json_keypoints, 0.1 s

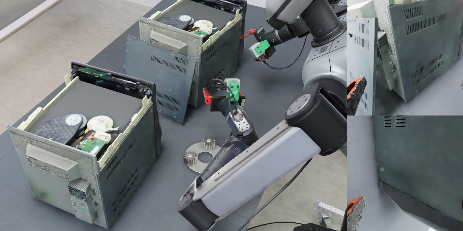R 324 -376 165, 74 -8 -67, 66 -9 74, 93. L 323 -71 179, 65 -75 -8, -75 -64 -14, 93. Camera -18 904 1015, 34 -65 -68, -89 -46 0
{"right": {"points": [234.8, -366.7, 244.6, 286.4, -371.1, 122.5, 361.0, -381.8, 206.6]}, "left": {"points": [245.0, 18.9, 189.1, 281.0, -107.4, 171.1, 366.0, -35.3, 187.3]}}

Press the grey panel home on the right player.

{"right": {"points": [233.7, -368.4, 248.0, 284.3, -373.7, 125.3, 359.9, -384.2, 209.7]}, "left": {"points": [245.0, 18.9, 189.1, 280.6, -107.8, 171.0, 366.4, -34.9, 187.3]}}
